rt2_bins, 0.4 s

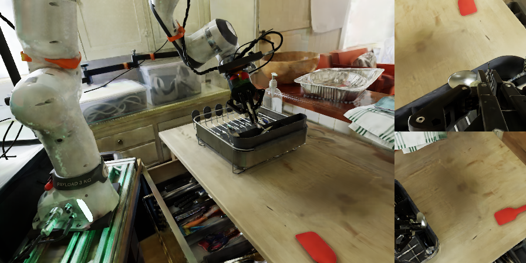R 506 110 200, 14 -67 -73, -97 6 -24, 7. Camera 280 -544 499, 6 90 -44, 99 -11 -9

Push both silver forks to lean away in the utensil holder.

0 144 137 142 100 166 154 254
